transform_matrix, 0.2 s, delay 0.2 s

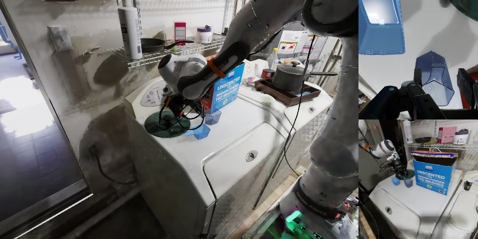R 529 25 76, -9 -55 -83, 99 -13 -2, 47. Camera 5 549 555, 66 -49 -58, -59 -81 2
matrix: 0.102 0.991 -0.090 0.529 0.827 -0.134 -0.547 0.025 -0.554 -0.018 -0.833 0.076; gripper: 0.047

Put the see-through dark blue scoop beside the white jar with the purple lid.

matrix: 0.103 0.993 -0.066 0.526 0.840 -0.122 -0.528 0.017 -0.532 -0.001 -0.847 0.060
